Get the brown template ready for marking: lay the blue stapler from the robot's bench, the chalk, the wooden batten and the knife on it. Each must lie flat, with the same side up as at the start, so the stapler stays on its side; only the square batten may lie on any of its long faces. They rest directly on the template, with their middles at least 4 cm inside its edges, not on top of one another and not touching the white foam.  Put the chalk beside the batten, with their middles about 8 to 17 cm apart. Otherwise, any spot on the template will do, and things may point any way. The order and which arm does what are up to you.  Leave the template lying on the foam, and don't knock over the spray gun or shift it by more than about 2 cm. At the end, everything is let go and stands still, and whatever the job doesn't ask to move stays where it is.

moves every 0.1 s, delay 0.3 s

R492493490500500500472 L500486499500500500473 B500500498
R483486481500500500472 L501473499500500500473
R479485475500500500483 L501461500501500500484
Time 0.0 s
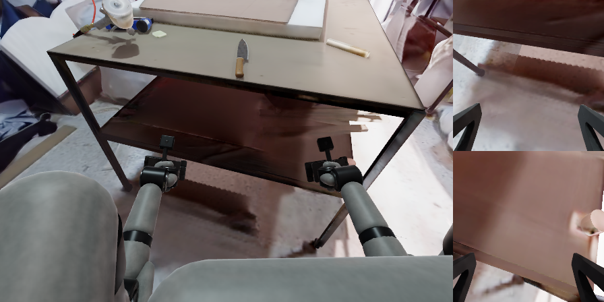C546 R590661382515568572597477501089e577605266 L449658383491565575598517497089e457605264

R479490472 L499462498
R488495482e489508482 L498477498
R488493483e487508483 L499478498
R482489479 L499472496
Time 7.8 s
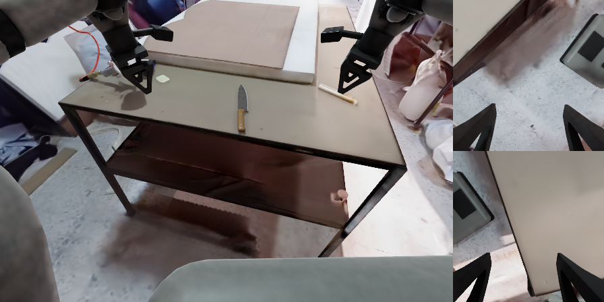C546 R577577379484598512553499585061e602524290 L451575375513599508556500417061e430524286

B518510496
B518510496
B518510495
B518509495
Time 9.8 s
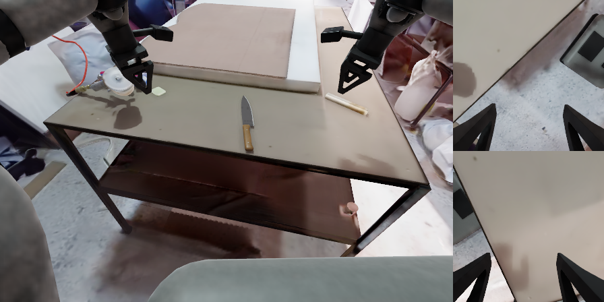C546 R577577379484598511553499585061e602524290 L451575375513599508556500417061e430524286

B517509496
B517509495
B518510495
B518510495
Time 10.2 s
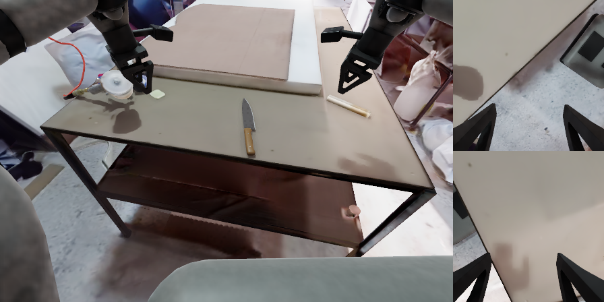C546 R577577379484598511553499585061e602524290 L451575375513599508556500417061e430524286

B518510495
B518509496
B518509496
B518509496
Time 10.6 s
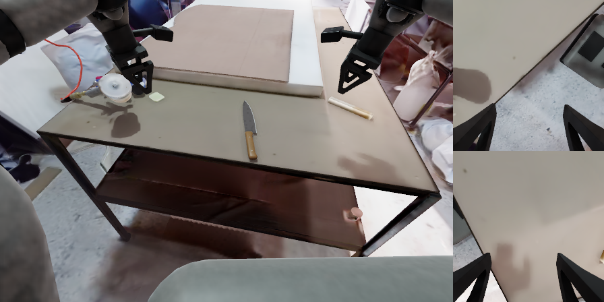C546 R577577379484598511553499585061e602524290 L451575375513599508556500417061e430524286

B518509496
B518510495
B518510495
B517510495
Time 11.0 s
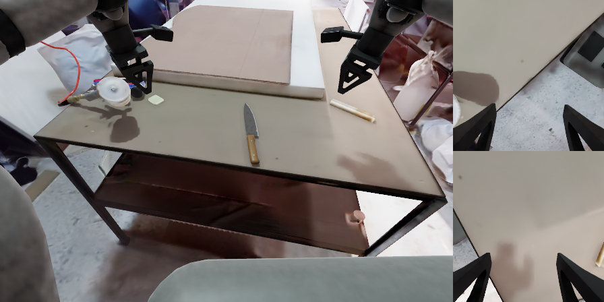C546 R577577379484598511553499585061e602524290 L451575375513599508556500417061e430524286

B517509495
B517509496
B518509496
B518509496
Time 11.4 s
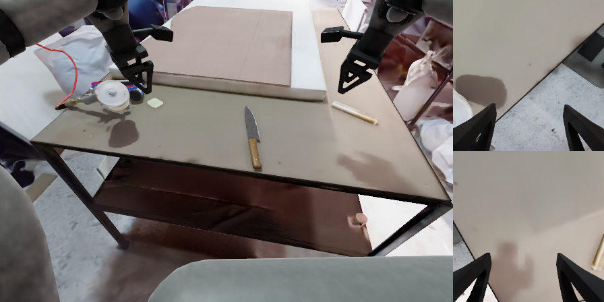C546 R577577379484598511553499585061e602524290 L451575375513599508556500417061e430524286

B518510496
B518510495
B518510495
B518509495
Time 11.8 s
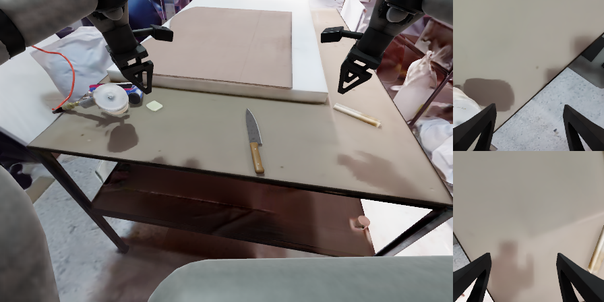C546 R577577379484598511553499585061e602524290 L451575375513599508556500417061e430524286

B518509496
B518509496
B517509496
B517509495
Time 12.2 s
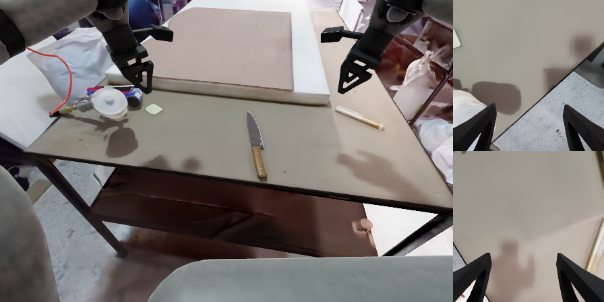C546 R577577379484598511553499585061e602524290 L451575375513599508556500417061e430524286

B517509495
B518510495
B518510496
B518510496
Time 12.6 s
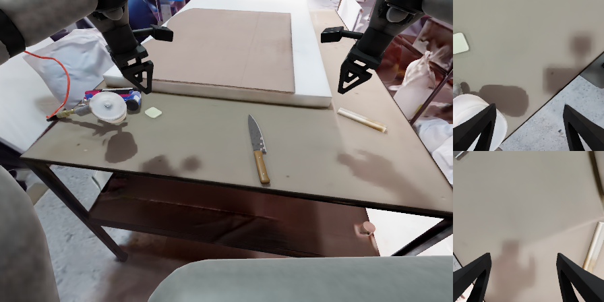C546 R577577379484598511553499585061e602524290 L451575375513599508556500417061e430524286

B518510496
B518509495
B518509495
B518509495
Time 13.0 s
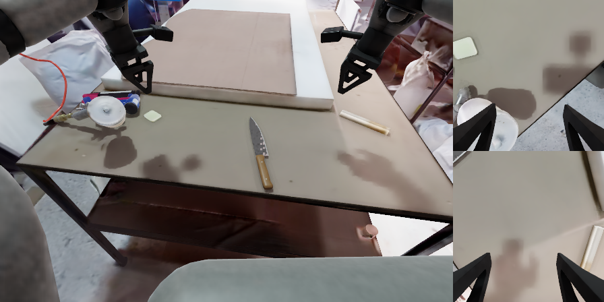C546 R577577379484598511553499585061e602524290 L451575375513599508556500417061e430524286

B517509495
B517509496
B517510496
B518510496
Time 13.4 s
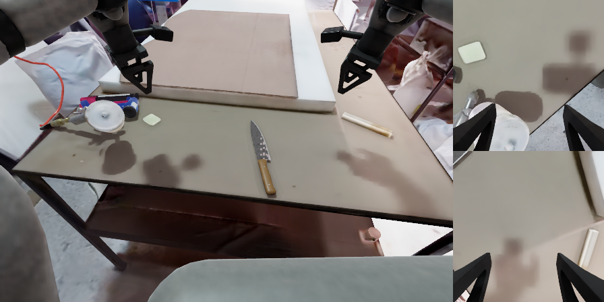C546 R577577379484598511553499585061e602524290 L451575375513599508556500417061e430524286

B518510496
B518509495
B518509495
B518509495
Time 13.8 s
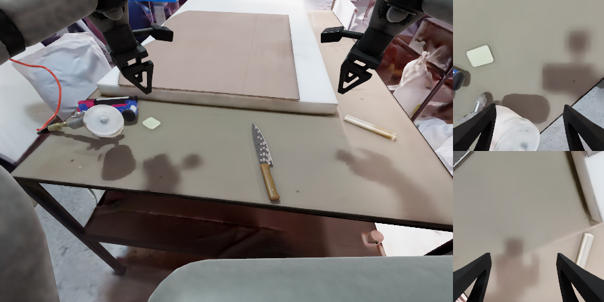C546 R577577379484598511553499585061e602524290 L451575375513599508556500417061e430524286

B517509495
B518510496
B517510496
B518510496
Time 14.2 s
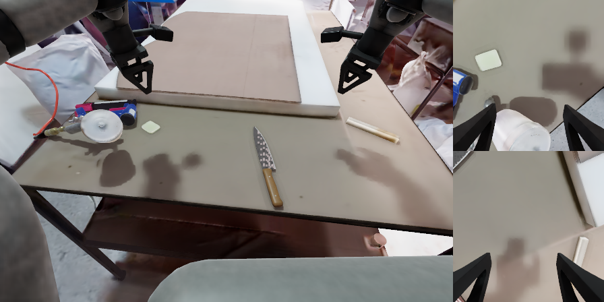C546 R577577379484598511553499585061e602524290 L451575375513599508556500417061e430524286

B518510495
B518509495
B518509496
B518509496
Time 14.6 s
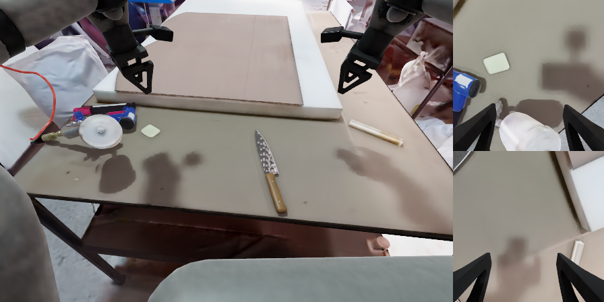C546 R577577379484598511553499585061e602524290 L451575375513599508556500417061e430524286

B517509496
B517510495
B517510495
B518510495
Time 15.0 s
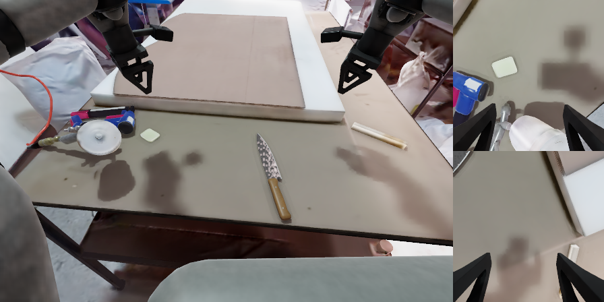C546 R577577379484598511553499585061e602524290 L451575375513599508556500417061e430524286

B518510495
B518509496
B518509496
B518509496
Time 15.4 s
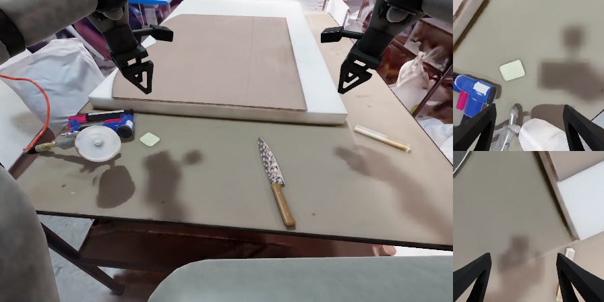C546 R577577379484598511553499585061e602524290 L451575375513599508556500417061e430524286

B517509495
B517510495
B517510496
B518510496
